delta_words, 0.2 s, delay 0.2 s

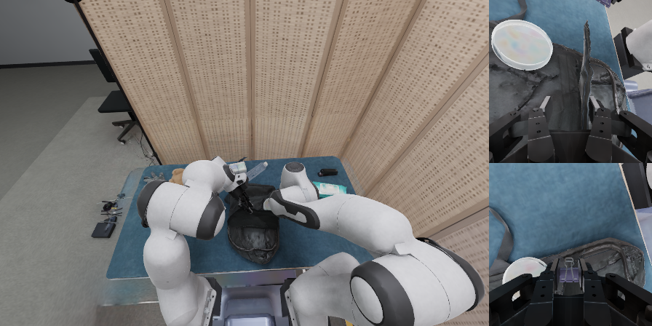R 171 905 430, 1 100 -9, -37 -8 -93, 22. L -4 955 488, 53 75 -38, -6 -42 -91, 44. Camera 1091, -3 77 64, 100 3 0

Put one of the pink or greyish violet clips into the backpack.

R left 37 down 2 near 32 ccw 3 tipleft 1 close 22 L right 0 tipaway 0 open 1
